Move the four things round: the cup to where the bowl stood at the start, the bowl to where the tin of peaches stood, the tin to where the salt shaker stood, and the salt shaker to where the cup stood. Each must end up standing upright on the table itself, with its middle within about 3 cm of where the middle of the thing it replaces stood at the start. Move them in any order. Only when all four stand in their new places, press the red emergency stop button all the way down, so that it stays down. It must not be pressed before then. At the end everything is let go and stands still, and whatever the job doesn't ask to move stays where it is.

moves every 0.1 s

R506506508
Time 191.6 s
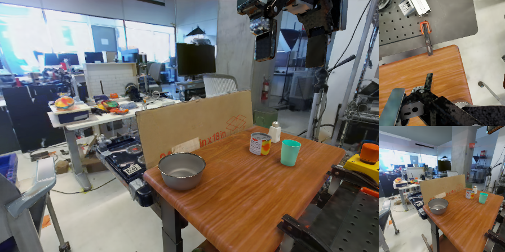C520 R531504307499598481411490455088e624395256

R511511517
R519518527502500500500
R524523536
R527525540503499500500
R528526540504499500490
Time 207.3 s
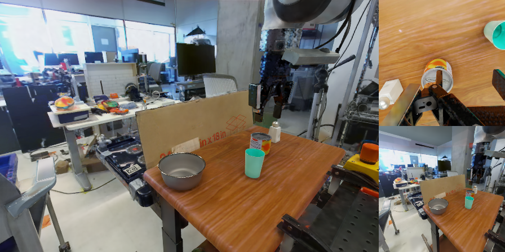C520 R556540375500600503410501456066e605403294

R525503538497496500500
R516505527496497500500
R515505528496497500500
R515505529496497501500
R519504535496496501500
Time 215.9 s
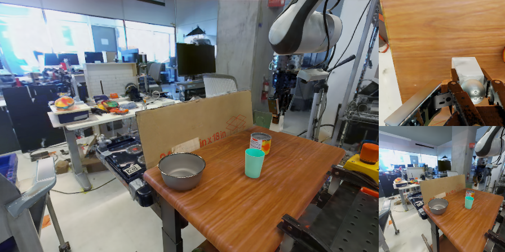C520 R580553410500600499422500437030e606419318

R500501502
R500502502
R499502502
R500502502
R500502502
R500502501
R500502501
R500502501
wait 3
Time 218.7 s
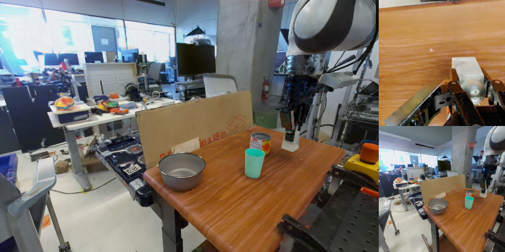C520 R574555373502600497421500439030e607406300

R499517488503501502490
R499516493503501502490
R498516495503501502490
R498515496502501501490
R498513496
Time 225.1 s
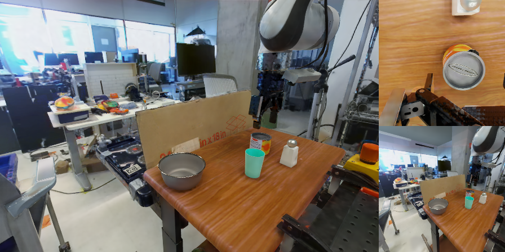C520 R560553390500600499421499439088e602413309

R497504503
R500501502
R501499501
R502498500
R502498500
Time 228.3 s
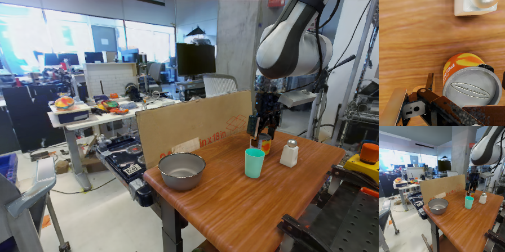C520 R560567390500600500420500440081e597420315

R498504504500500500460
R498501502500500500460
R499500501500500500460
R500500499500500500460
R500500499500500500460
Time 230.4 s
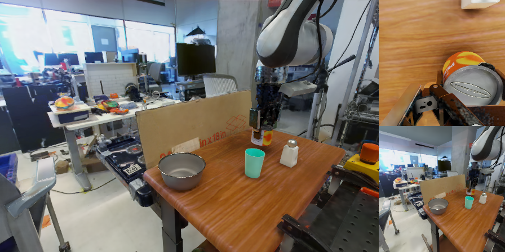C520 R561561393500600500420500440065e599418314

R500499497
R500501497
R499501498
hold
hold
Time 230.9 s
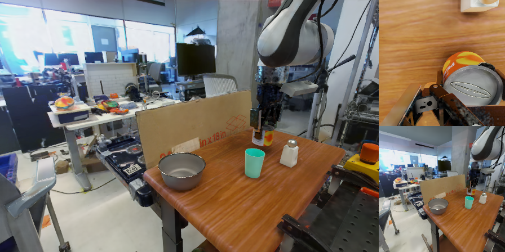C520 R562561392500600499420500440065e599417313

hold
hold
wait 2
R509496510
R517491518
R527491528
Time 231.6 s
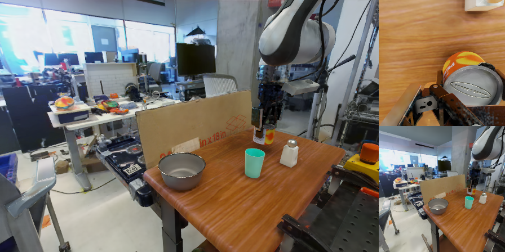C520 R564559394500600500420500440065e601417314

R532493535
R532496536
R530504536
R525511533
R520517530
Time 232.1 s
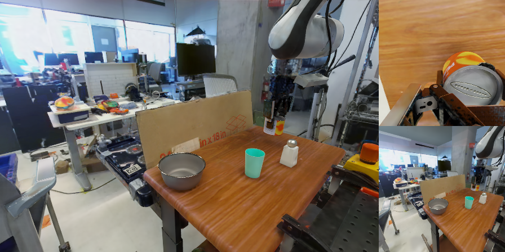C520 R576557405499600501420500440065e606418317

R513518524
R508521520
R505522516
R504522514
R503521513
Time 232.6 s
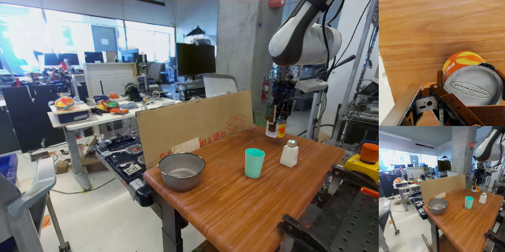C520 R580561409499600500420499440065e606422321

R503519514
R502515513
R501515512
R500516511
R500517510
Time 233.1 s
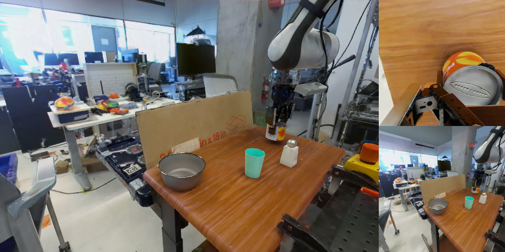C520 R580564409499600499420499440065e606424323

R500516510
R500514510
R500512511
R500510511
R500510511
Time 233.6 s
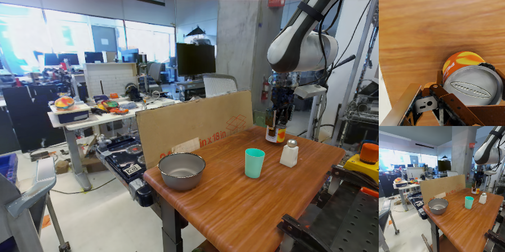C520 R580566409500600498420499440065e606425323

R500509511
R500509510
R500507507501499499524
R500504504501499499524
R499501502500500499524
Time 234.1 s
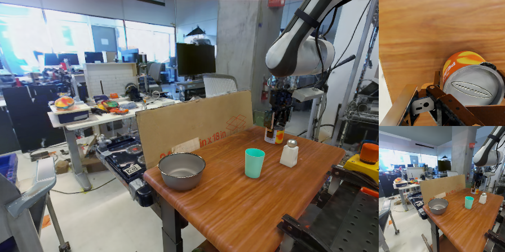C520 R581568412500600500420499440075e605428325

R499499500500500499517
R499498499500500499508
R500498497
R500499497
R501499497
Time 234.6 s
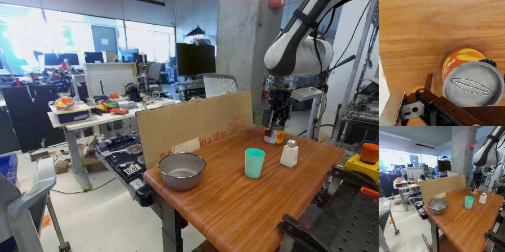C520 R580568413500600500421500439088e605428325

R502499497
R502499497
R501499497
R501499497
R500499497
R500499497
R500499497
R500499497
R500498498
R500498498
R500498499
R500498499
R500498499
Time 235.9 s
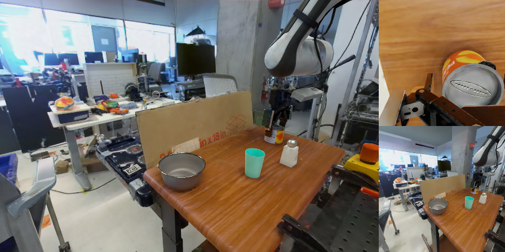C520 R580568412500600500420500440088e604428325

hold
hold
hold
R500489500
R500478500
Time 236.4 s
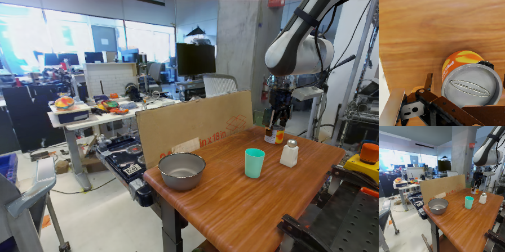C520 R580567412500600500420500440088e605426324

R498457499
R495441496
R482437486502500499500
R470439476502500498500
R463459468502499497460
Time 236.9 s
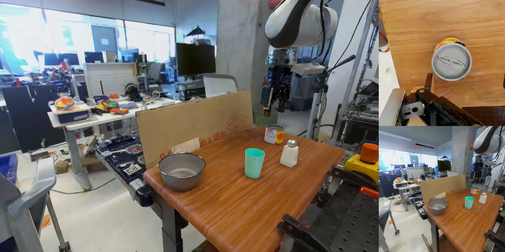C520 R574547409501600501420501440087e605417315

R461478465502499497460
R463492467502500497460
R477500478501500498469
R477501482502500498479
R475501483503500498489
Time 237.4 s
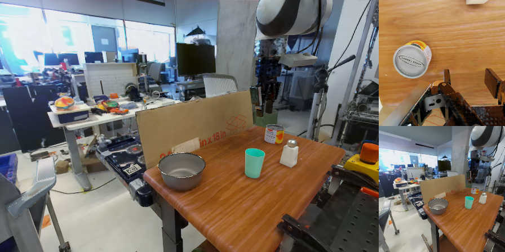C520 R561543397505600501421504439047e602412307

R468500481503500498500
R473500485503500499500
R470500484504500499500
R470500484504500499500
R465500481504500499500
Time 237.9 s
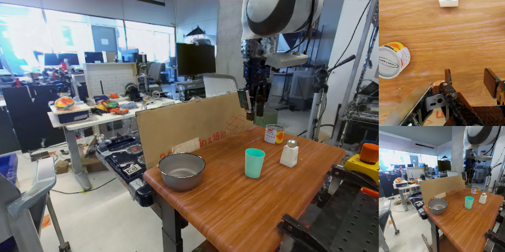C520 R550543388508600503421508440046e598411304

R472500486504500500500
R470500485504500500500
R468500484504500500500
R463500481504499499500
R470500486503499500500
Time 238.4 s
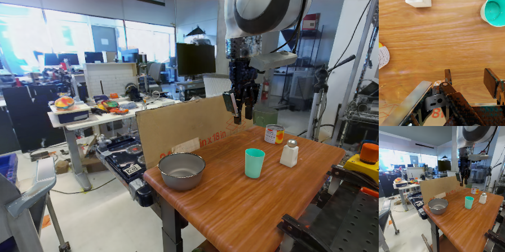C520 R539543379510599506421512440046e594410300

R468500484503499499500
R468500484
R464501481503500498500
R470501486
R468501485
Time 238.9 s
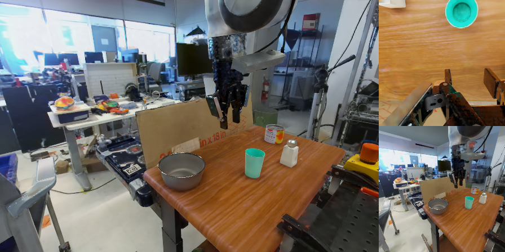C520 R528543370512599509421515440046e590410297

R465501485502500498500
R460501483502500497500
R466502489
R463504488
R462506488502500498500
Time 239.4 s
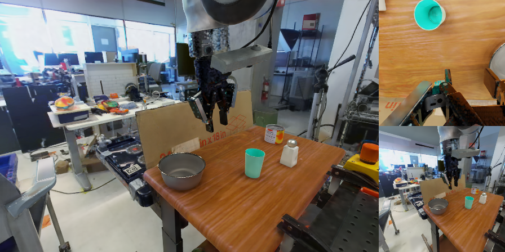C520 R517541361514598510422518441046e587411294

R457507486502500497500
R464508490
R461508488
R460508487501500498500
R456508485502500498500
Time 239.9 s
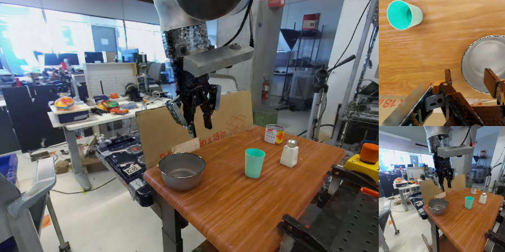C520 R506541353516598512422521441046e581413292

R463508489
R461509487501500498500
R459510486501500498500
R455511484501500498500
R461511489
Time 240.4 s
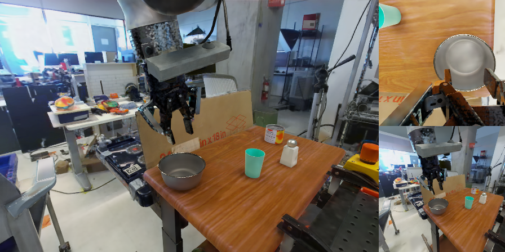C520 R494541344518597514422523442046e575417290

R465519491501499498500
R471524495
R473527496
R475527497
R477524498500500499500
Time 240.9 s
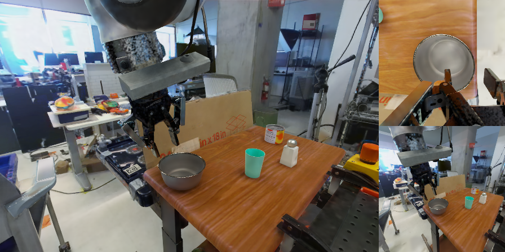C520 R487546340520597515423525441046e570422290

R482522500
R486520503
R489519504
R490518505
R490518505
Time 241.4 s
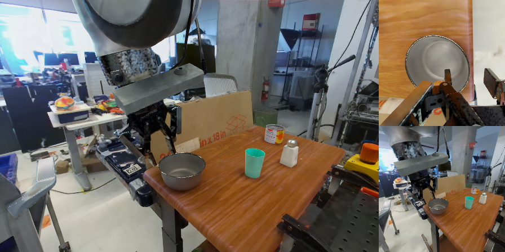C520 R486551339521597515423526442046e567425290

R490518505501499500500
R490516505
R489514505
R488511505
R488510505
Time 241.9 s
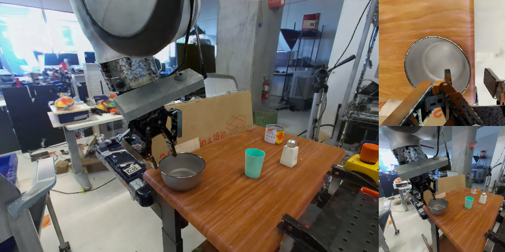C520 R486552339522596515423527442046e566426291

R488510504
R489510504
R490510504
R492508503
R495504502
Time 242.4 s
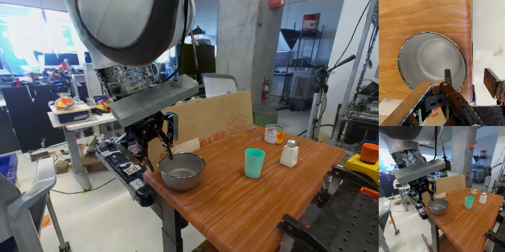C520 R484555340521596516423526441046e565428291

R497501502
hold
R501497500
R502498500
R503499499
R503499499
R502499499
R502499499
R502499499
R502499499
R502499499
R502499499
R502499499
R502499499
R502498499
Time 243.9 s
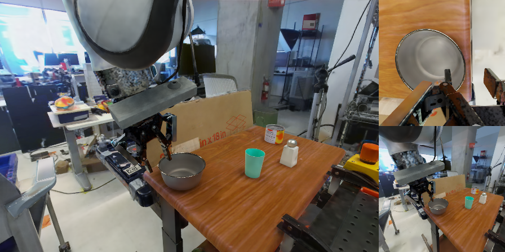C520 R483555341521597516423526442046e564429291

R501498499
R501498499
hold
hold
hold
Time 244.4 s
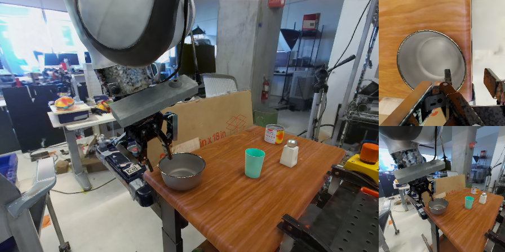C520 R484555340521597516423526441046e564429291

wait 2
R497508504
R495516508
R498527509
R501537509
R503537507
R505532504
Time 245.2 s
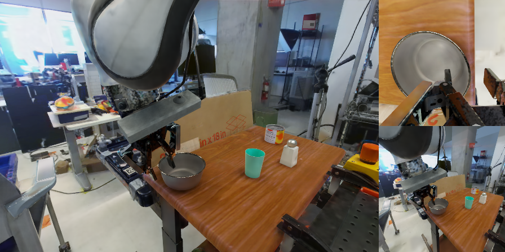C520 R485562342521597516423526442046e563432292

R502521503
R500511502
R498506503
R497504503
R497504503
R497504503
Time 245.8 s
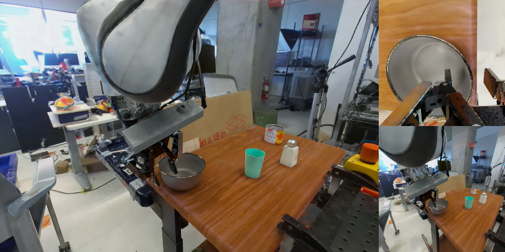C520 R486565342521597516424526441046e562433293

R497504503500501500460
R497504503500501500460
R497504502500501500460
R497503502500501500465
R497502501500501500474
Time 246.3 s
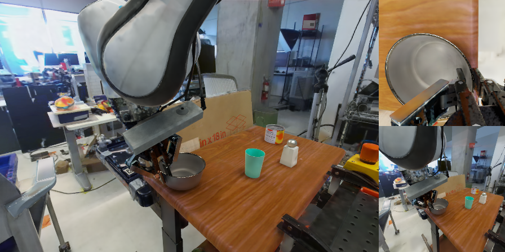C520 R486566343521596516423526441012e562434293

R498501500500501500484
R499500499500501500493
R500500497
R501500497
R501500498
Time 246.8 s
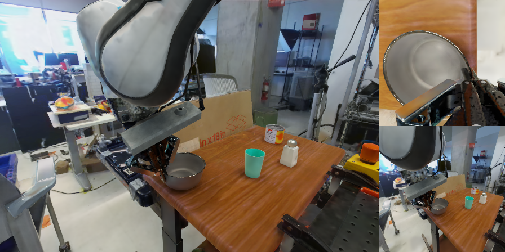C520 R485566343520597516423526442003e561434294

R502500498
R502500498
R502500498
R502500498
R502491499
R502481499
R504468501
R506456503
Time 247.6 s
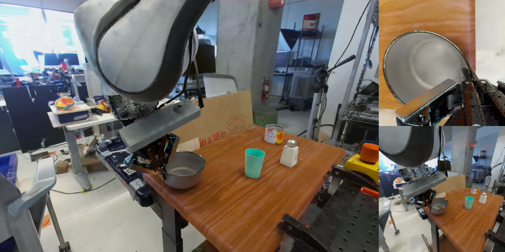C520 R485564343521596516423526442003e562433293

R506460503
R507470501
R507482498
R508491497
R508493496
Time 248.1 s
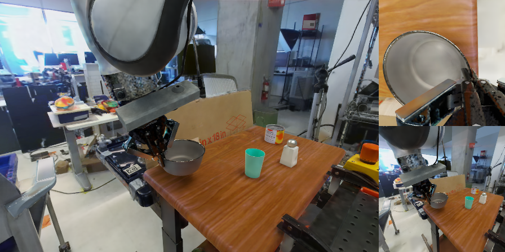C520 R485557344521596517422527443003e564430293

R508493497
R506492498
R504492499
R503495499
R501498499
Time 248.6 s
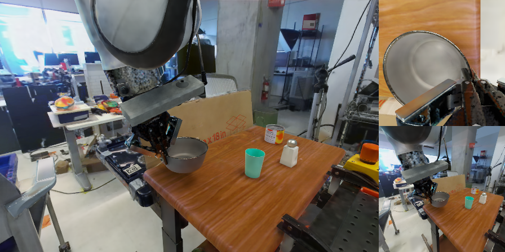C520 R487555343521596517423527442003e566428292

hold
R499502500
R499502500
R498502501
R498501501
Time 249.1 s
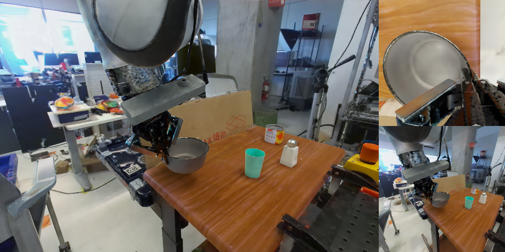C520 R487555343521596516423526442003e566427292

R498501501
R498501501
R498501501
R498501501
R498501501
R498501501
R498501501
R497501500
R497501500
R498501501
R498501501
R498501502
R498502501
R499502501
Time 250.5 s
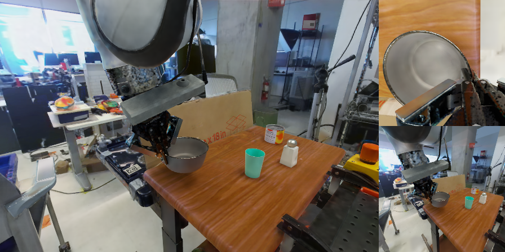C520 R487555343521596516423526442003e566428292

hold
hold
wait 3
R505487503
R511475506
R523469513
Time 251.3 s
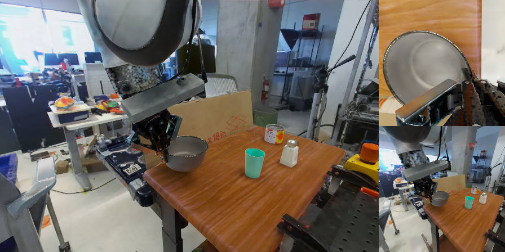C520 R486553345520596517423526442003e566427292

R534466516
R545467517
R553476517
R556483516
R556490515
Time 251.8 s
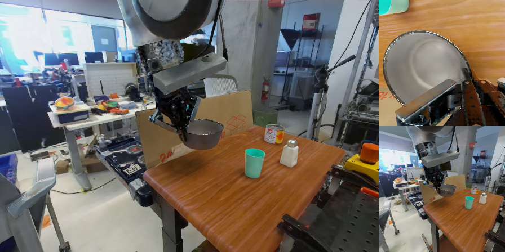C520 R499545355521596516423527443003e573420293

R542493508
R541494508
R542494509
R546494513
R539494510
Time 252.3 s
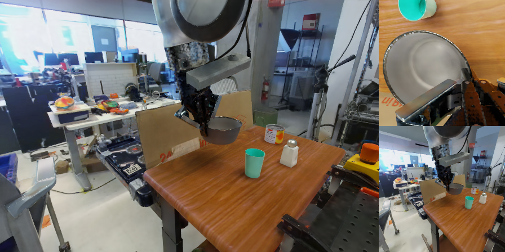C520 R512546362521596515422526443003e579416295

R540493511
R542493512
R546493515
R538493511
R540493512
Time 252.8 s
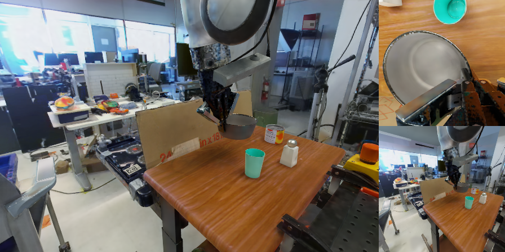C520 R524546370521597515422526443003e584414296

R541493513
R546494515
R538494511
R538500511
R537506511
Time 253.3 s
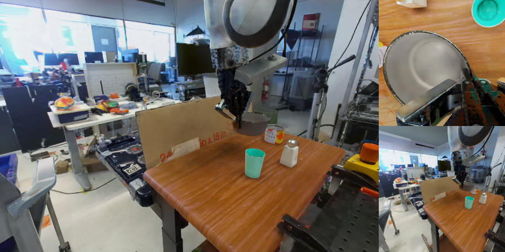C520 R536546377521597514422525443003e588412298

R541512513
R532509509
R527519507
R519526504
R516531503
